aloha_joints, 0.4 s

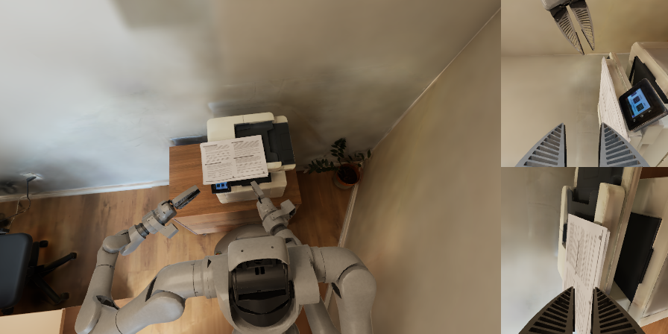R joints -116 -2 -24 -152 69 -6 -23, 342 -22 388, 86 29 -42, -40 -13 -91, 22. L joints 95 57 -18 -93 72 -52 51, 344 229 397, 56 -83 0, 0 0 -100, 42. Camera -5 8 1465, 38 -2 -93, -10 -100 -2
[1.661, 1.001, -0.307, -1.623, 1.261, -0.911, 0.898, 0.35, -2.020, -0.029, -0.423, -2.655, 1.198, -0.101, -0.406, 0.18]

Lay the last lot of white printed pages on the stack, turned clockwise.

[1.661, 1.001, -0.307, -1.623, 1.261, -0.911, 0.898, 0.37, -2.026, -0.031, -0.426, -2.657, 1.194, -0.100, -0.407, 0.20]
